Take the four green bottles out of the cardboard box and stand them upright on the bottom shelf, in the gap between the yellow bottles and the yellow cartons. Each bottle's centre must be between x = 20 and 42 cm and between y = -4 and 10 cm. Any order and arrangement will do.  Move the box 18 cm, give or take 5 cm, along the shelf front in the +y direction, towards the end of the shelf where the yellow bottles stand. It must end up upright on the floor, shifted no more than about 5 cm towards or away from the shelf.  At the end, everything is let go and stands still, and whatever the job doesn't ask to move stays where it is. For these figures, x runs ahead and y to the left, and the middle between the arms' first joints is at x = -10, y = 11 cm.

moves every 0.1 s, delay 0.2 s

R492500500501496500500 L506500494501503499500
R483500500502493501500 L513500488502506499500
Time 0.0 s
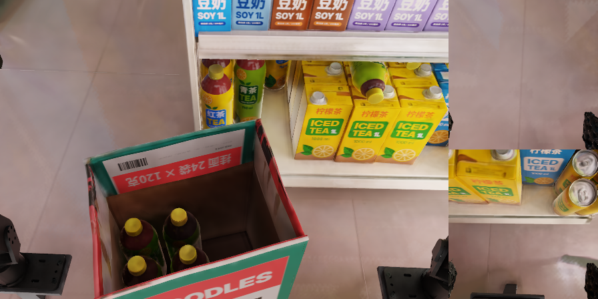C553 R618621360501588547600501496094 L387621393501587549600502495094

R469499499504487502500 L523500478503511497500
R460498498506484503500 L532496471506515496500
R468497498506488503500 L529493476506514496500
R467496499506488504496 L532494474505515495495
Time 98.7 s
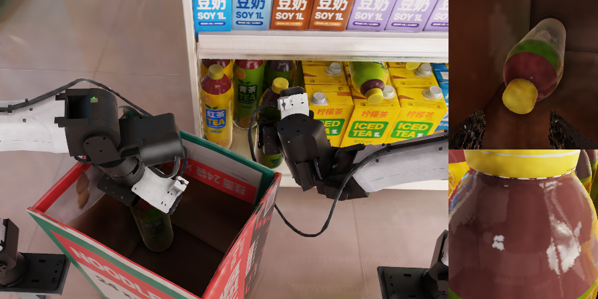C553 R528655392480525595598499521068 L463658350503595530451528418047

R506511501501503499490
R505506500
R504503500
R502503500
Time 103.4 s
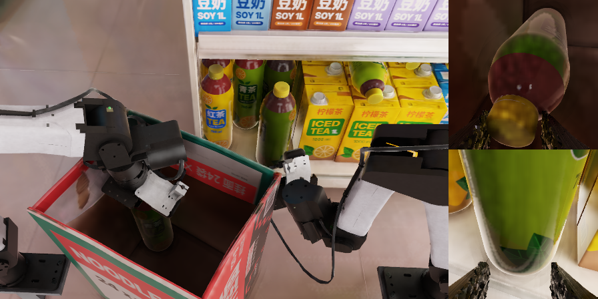C553 R532690380475530592596497527046 L460669353497596528450523416037

R503493528502515502500 L502498502500499499490
R509493531502519502500 L502496500499499500490
R511493533502520502500 L501493499497499501490
R512493532502520502500 L501490499495499502465
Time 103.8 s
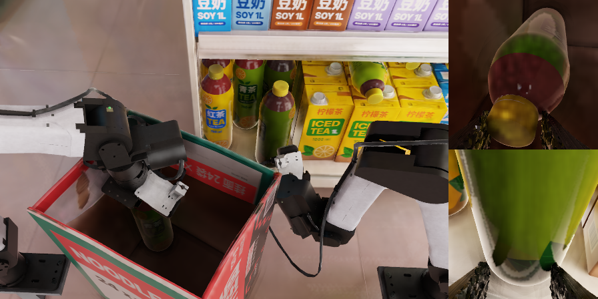C553 R531690385482531593598497519046 L460669353497596527450522416036

R515494531503520501500 L501487498494499502467
R517494529503521500500 L500483498494499502468
R518494526503519500500 L499476496491499503469
R518494522503517499500 L496470492489499503469
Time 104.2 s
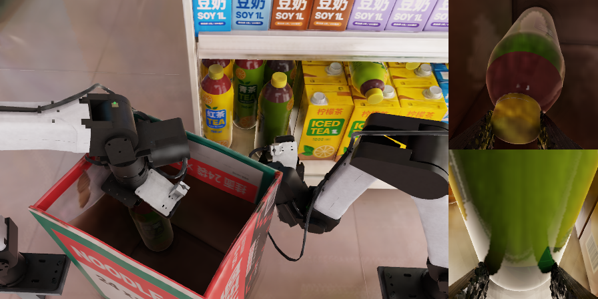C553 R530690392493531595600500508046 L460668352492597522449515415031

R517495517503514499500 L495463487488500501490
R517495514503512498500 L493457485490500499490
R516495512503510498500 L494453485494499495490
R516495511503510498500 L496454486496499492490
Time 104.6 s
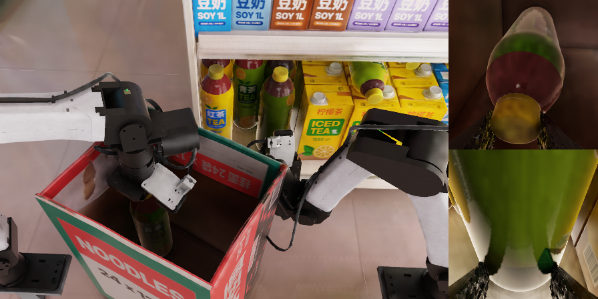C553 R531690394499531595600500501046 L462664350490599512450505414031

R516495511503509498500 L497456485498498489490
R516495511503509498500 L497455483499497486490
R512490502506503498500 L497452482499495483490
R505486492508497499500 L498447481499494480490
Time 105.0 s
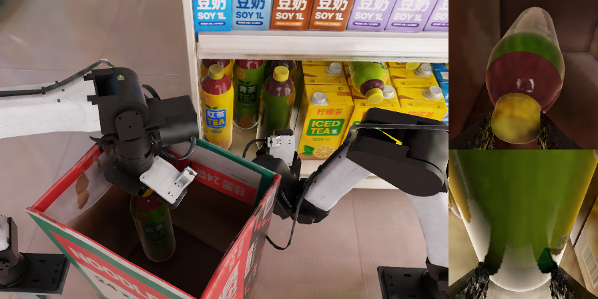C553 R532690395501531595600500499046 L463659348493599508451504413031

R501474482509491500500 L499448482498494480490
R496461477510487501500 L500451483498494480490
R488448475511483504500 L501453484498494481490
R478433476511482508500 L501454484498494481490
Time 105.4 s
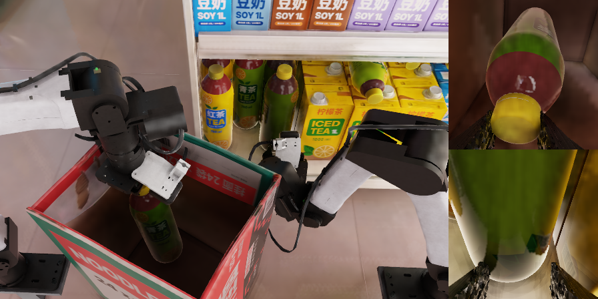C553 R538690393502529596600492500046 L463653345502600507456507411031

R476431477508481509500 L501453485498494481490
R476434476506480507500 L502452485498494480490
R479451479503482505500 L502454487498496481490
R483460479500480501508 L503454487498496480490
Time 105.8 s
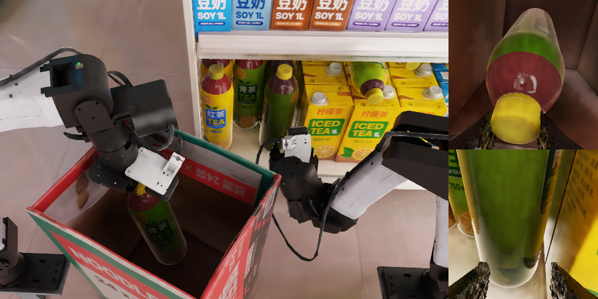C553 R535672389491520598600498509046 L462650343507600506460508409031

R486464479498478498508 L503453487497495480490
R489457477497475498505 L503451486497495478490
R487464480498478499500 L504453487498495479490
R488468481496477497509 L504451487498495478490
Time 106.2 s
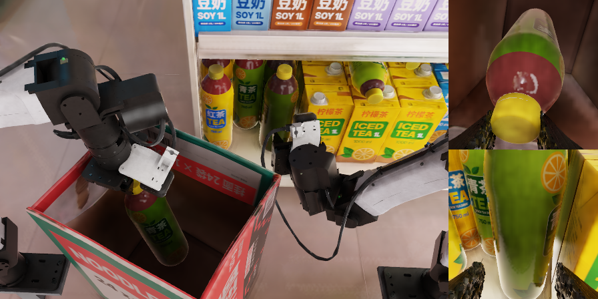C553 R534659385480519596598501521053 L462647342511599504464508407031

R489471481494476494509 L504450487497495478490
R489461479494474496505 L504449487497495477490
R486448477494472499509 L504446486496494475490
R483447475493471499509 L504445485496494474490
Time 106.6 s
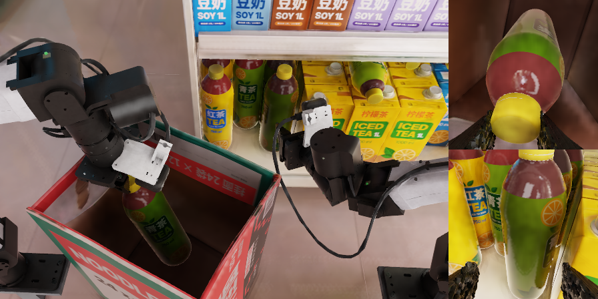C553 R536650383468525591594500533061 L461643341515599503468508406031

R483455474493471497505 L505445485496494474490
R483458470493471496511 L505444486496494474490
R483458466492470496511 L505444486495494474490
R483457465493471497506 L505444486495494474490
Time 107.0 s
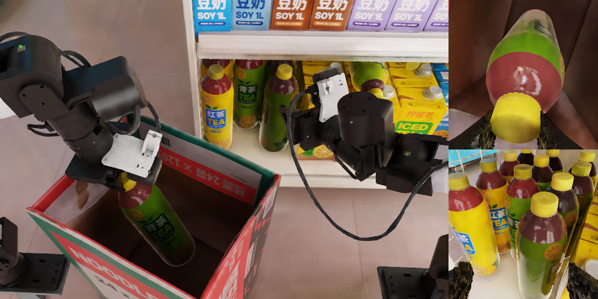C553 R535635381454532583588502547075 L460638339522598501474507404031

R481454462494471498512 L505443486495493473490
R479456458495471498512 L505442487496493472490
R478456455495471499506 L505442487496493472490
R473461453496472499500 L506442488496494472490
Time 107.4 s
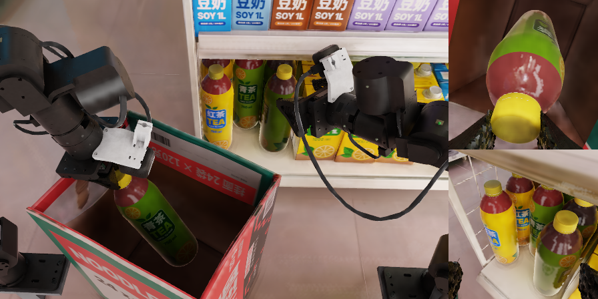C553 R533625376443540572580504560088 L459635337526597500479505402031

R468468449497473498500 L506443488496495473490
R465474447498474497500 L507445489496496473490
R472478454499478499500 L507448490497497474490
R472478456501481501500 L507448490498497474490
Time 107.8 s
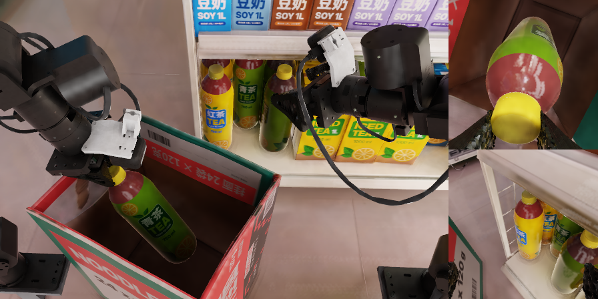C553 R527614368434546560569505572091 L458630336531595499485504401031

R470478455502482502500 L507447489498497474490
R463476450503481502500 L508446489498497473490
R471476461503484504500 L508447489498498473490
R472478464503487504500 L508448489498499474490
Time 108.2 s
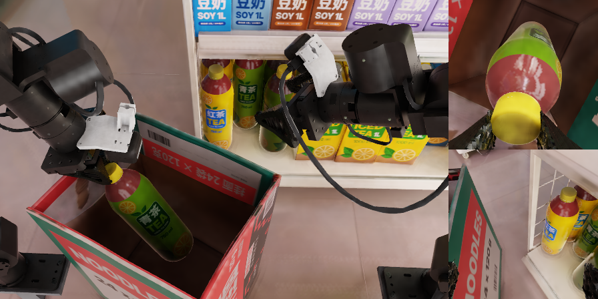C553 R517612356428551547556504583091 L457628336533594498490502401030

R471480463504487505500 L508448490499499474490
R464479457504486505500 L508448490499499474490
R471480463504488505500 L509450491499499474490
R470482466504490507500 L509451491500500474490
